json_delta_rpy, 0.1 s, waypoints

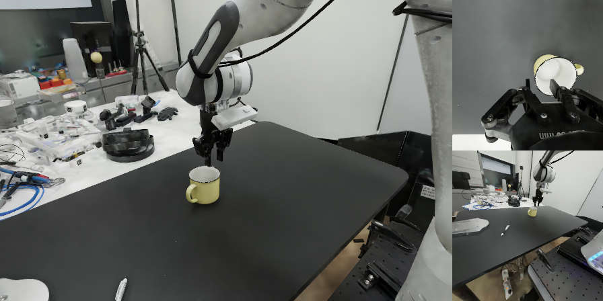R 610 -96 116, 0 0 -100, 0 100 0, 45. Camera 27 419 559, 63 -62 -47, -70 -72 0

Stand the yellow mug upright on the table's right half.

{"arm": {"position": {"x": -2.8, "y": -2.9, "z": -4.0}, "rotation": {"roll": -0.1, "pitch": -0.1, "yaw": -0.2}, "grip": 0.52}}
